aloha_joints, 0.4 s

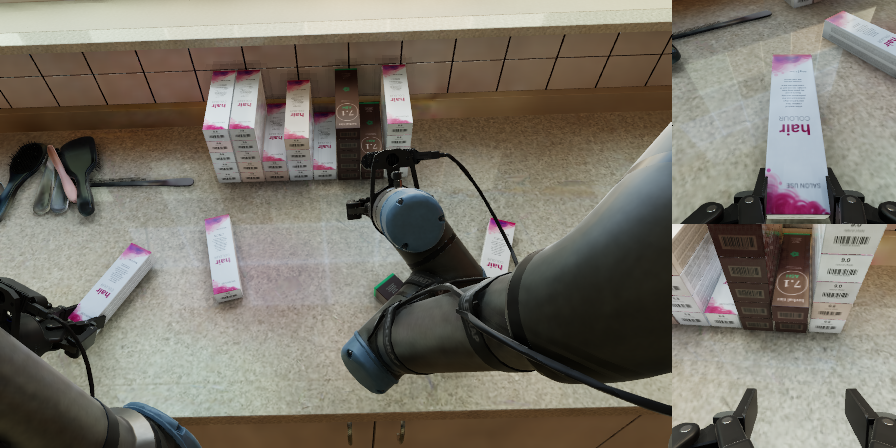R joints -45 -117 -125 7 64 32, 600 -66 69, 69 4 -72, 7 -100 2, 70. L joints -24 -99 -152 -21 46 94, 408 431 33, 63 -34 -70, -47 -88 1, 44. Camera -6 2 844, 59 2 -81, -1 -100 -3
[-0.424, -1.724, -2.656, -0.374, 0.805, 1.637, 0.50, -0.791, -2.048, -2.186, 0.121, 1.118, 0.554, 0.80]

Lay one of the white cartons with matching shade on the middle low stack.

[-0.663, -1.648, -2.741, -0.053, 0.851, 1.183, 0.05, -0.798, -1.782, -2.477, 0.089, 1.331, 0.333, 0.80]
